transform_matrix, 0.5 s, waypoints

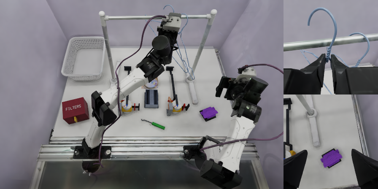R 244 -383 275, 86 -11 -50, -13 -99 0, 86. L 439 -86 488, 95 -16 26, -17 -99 1, 14. Camera -177 35 956, 50 0 -87, 0 -100 0
right matrix: 0.492 -0.126 0.862 0.244 -0.065 -0.992 -0.108 -0.383 0.868 -0.003 -0.496 0.275; gripper: 0.086
left matrix: -0.258 -0.169 0.951 0.439 0.054 -0.986 -0.160 -0.086 0.965 0.010 0.263 0.488; gripper: 0.014

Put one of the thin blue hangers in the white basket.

left matrix: -0.266 -0.184 0.946 0.363 0.077 -0.983 -0.169 -0.129 0.961 0.028 0.275 0.488; gripper: 0.000
